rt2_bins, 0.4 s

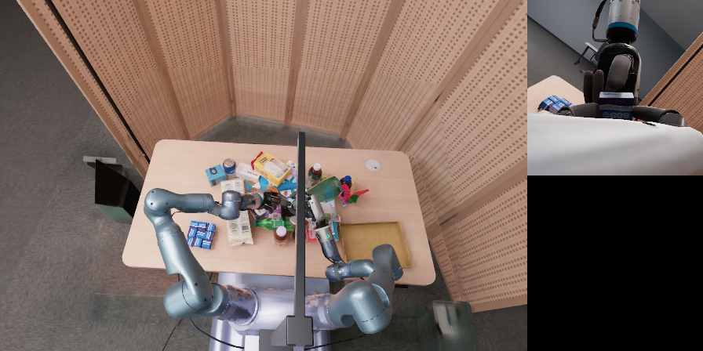R 388 -40 293, -4 99 10, 79 -3 61, 32, tips -26 95 111, -45 126 133, -46 75 91, -54 66 72, -70 68 55. L 389 -27 294, 3 -99 -10, 61 10 -78, 52, tips -3 88 125, 12 134 140, 18 75 88, 38 80 89, 57 85 83. Camera -96 35 1308, 51 3 -86, 7 -100 1

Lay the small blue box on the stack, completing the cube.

0 128 128 128 128 128 128 224 128 128 128 128 128 128 128 128 128 128 128 128 128 128 128 128 128 128 128 128 128 217 127 132 124 128 122 127 128 128 128 128 128 128 128 128 128
